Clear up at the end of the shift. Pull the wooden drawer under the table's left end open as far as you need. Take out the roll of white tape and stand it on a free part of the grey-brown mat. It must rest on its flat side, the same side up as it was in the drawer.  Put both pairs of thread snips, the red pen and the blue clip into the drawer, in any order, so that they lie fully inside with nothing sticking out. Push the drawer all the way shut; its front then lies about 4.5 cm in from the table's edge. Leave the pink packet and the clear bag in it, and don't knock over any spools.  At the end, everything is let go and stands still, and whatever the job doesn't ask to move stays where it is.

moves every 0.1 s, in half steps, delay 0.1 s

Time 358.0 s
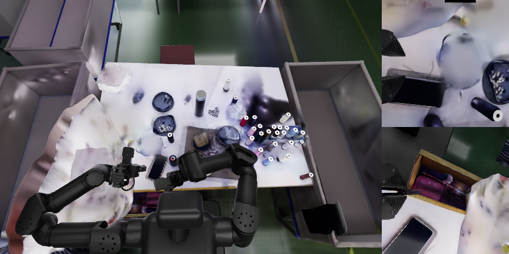C567 R460793281460591487467499594013e556741304 L427782308504595530599500486031e354716239

R458546454497520500490
R460548453497518500490e465514494
R460548455497518500490e472494504
R466550463500518497490
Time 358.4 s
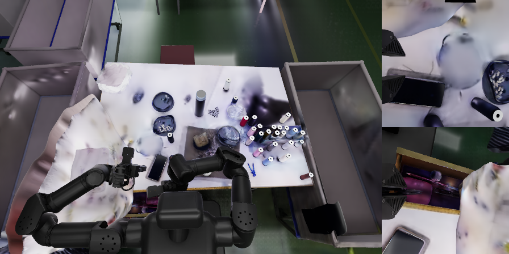C567 R451802273458590492482500598013e547747302 L427782308504595530599500486031e354716239

R465552462500516497490
R463554460500516500490e464526483
R467556468500514500490e470528481
R470562478504510499490
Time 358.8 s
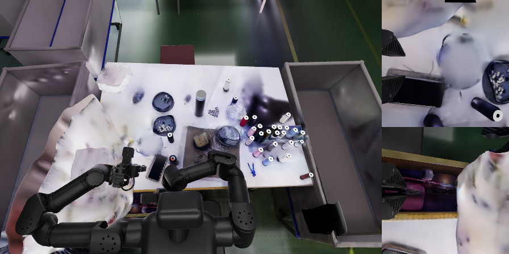C567 R444812267457590499494499600013e541751299 L427782308504595530599500486031e354716239

R470564485507508499490
R474566487507506499490
R478564495506504501490
R482558494504502499490
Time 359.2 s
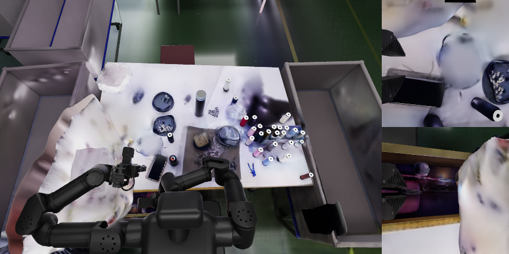C567 R438825266457590506499493600013e536758294 L427782308504595530599500486031e354716239

R489538496e490526475
R491530495503502500490e495524478
R490530497
R495528497
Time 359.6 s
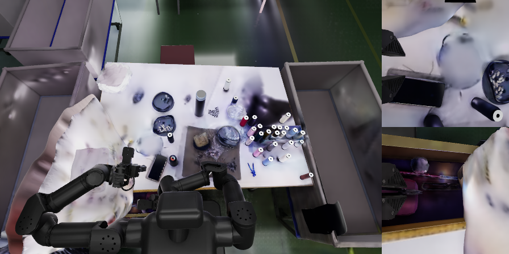C567 R436833266458590509500491600013e535761291 L427782308504595530599500486031e354716239

R496518498
R496514498
R496514498e502516486
R498514497e503518485
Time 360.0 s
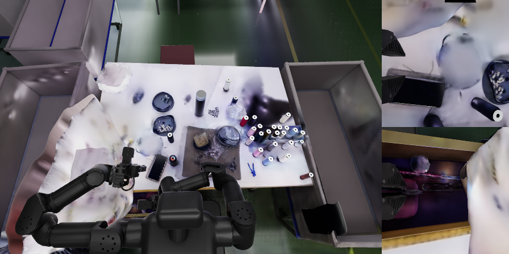C567 R436836267457590509500490600013e535762289 L427782308504595530599500486031e354716239

R499514496
R498516501
R500514503
R500508500
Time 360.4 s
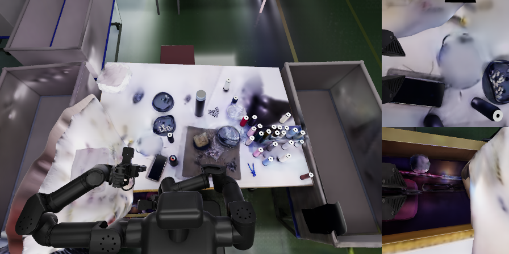C567 R436839267457590509500491600013e535764288 L427782308504595530599500486031e354716239

hold
hold
hold
R499500498500500500514
R499500498500500500513
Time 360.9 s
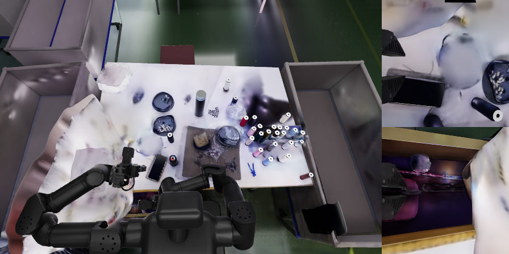C567 R436840267458590509500491600014e535764288 L427782308504595530599500486031e354716239

R500500500500500500510
hold
hold
hold
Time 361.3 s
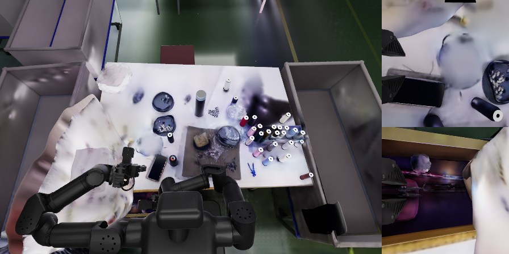C567 R436840267458590509500491600024e536764288 L427782308504595530599500486031e354716239

hold
R505478496
R509458495
R515440496498498501500
R520434500496498501500
R521430501494498502500e521490514
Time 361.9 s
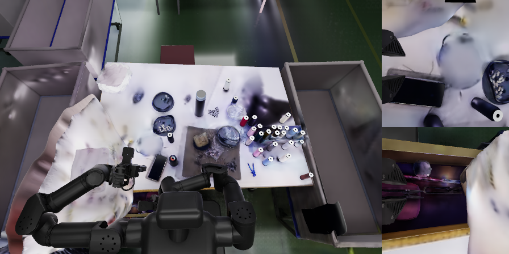C567 R439829264458590506499493600024e537763290 L427782308504595530599500486031e354716239

R522430503492496503500e523482520
R528434506493498501500
R534436514494502499500
R541442516496508495505
